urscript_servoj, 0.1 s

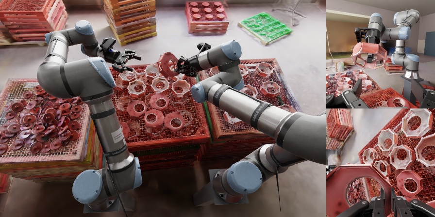R joints -63 -87 -121 -22 111 58, 515 -87 288, 37 59 -72, -26 -67 -69, 14. L joints -74 -133 -61 -167 43 180, 560 121 301, -45 -89 0, -89 45 0, 87. Camera -123 26 954, 53 -3 -85, -6 -100 0
servoj([-1.0978, -1.5122, -2.1204, -0.3869, 1.9384, 1.0203]) # right
rq_move(215) # right
servoj([-1.2884, -2.3150, -1.0561, -2.9121, 0.7446, 3.1404]) # left
rq_move(1) # left

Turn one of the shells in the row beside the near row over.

servoj([-1.1232, -1.7278, -2.2080, 0.2449, 2.1166, 1.2805]) # right
rq_move(255) # right
servoj([-1.3008, -2.2932, -1.0384, -2.9537, 0.7488, 3.0593]) # left
